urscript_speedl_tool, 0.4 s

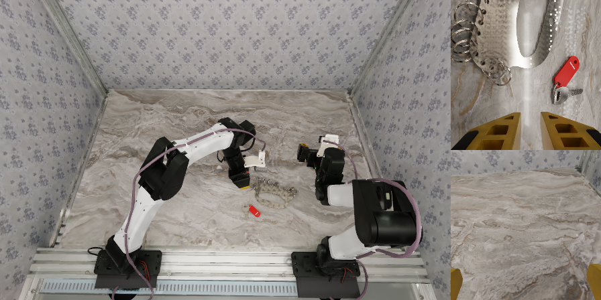R 334 782 496, 14 38 91, 99 -1 -14, 93. L 65 823 365, 33 84 -43, 1 -46 -89, 12. Camera 871, 0 85 53, 100 0 0

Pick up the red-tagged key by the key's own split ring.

speedl(in_tool([0.000, 0.000, 0.000, 0.00, 0.00, 0.00]), a=5) # right
rq_move(0) # right
speedl(in_tool([0.002, 0.000, 0.001, 0.00, 0.00, 0.00]), a=5) # left
rq_move(224) # left
